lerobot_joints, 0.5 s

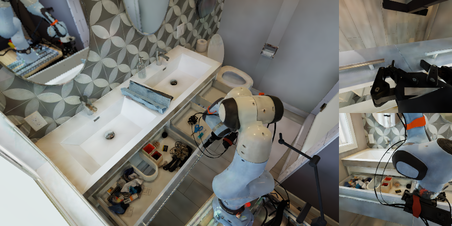R joints -34 15 -4 -149 61 156 -100, 330 -236 -108, 25 23 -94, -11 97 20, 84. Camera -9 426 1043, 48 -43 -76, -67 -74 0
{"j1.pos": -34.3, "j2.pos": 14.9, "j3.pos": -4.1, "j4.pos": -149.3, "j5.pos": 60.6, "j6.pos": 155.5, "j7.pos": -99.7, "grip.pos": 100}

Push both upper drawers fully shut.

{"j1.pos": -34.7, "j2.pos": 15.2, "j3.pos": -3.7, "j4.pos": -149.1, "j5.pos": 60.4, "j6.pos": 155.6, "j7.pos": -99.6, "grip.pos": 100}
